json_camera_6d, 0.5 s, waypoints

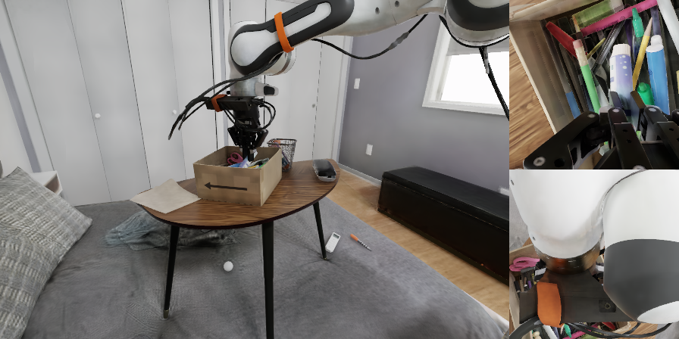R -19 -38 753, 3 95 31, -80 -16 57, 15. Camera 298, -3 -95 -30
{"arm": {"position": [-0.019, -0.038, 0.753], "rotation": [-0.594, 0.264, -0.760, -0.804, -0.160, 0.573], "gripper": 0.015}}

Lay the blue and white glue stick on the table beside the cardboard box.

{"arm": {"position": [0.006, -0.094, 0.736], "rotation": [-0.587, 0.178, -0.790, -0.809, -0.164, 0.564], "gripper": 0.000}}
